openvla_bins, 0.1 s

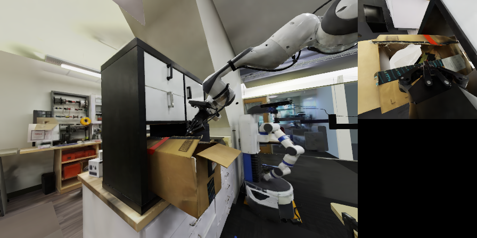R 48 88 615, -62 75 -22, -55 -21 81, 1. Camera 370, -5 -100 5

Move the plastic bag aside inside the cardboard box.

128 128 127 128 128 128 0
